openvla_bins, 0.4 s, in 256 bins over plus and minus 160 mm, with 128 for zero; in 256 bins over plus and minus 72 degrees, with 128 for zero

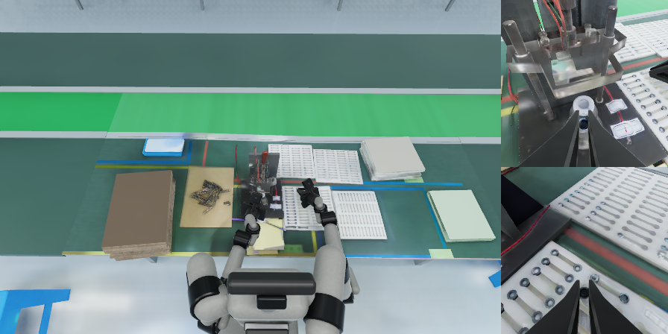R 242 117 1342, -49 -34 80, 82 -49 30, 8. L 43 145 1225, 33 -54 77, 94 30 -19, 8. Camera 1238, 0 -53 -85

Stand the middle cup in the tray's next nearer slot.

125 128 136 128 128 128 11 135 117 143 128 128 128 14
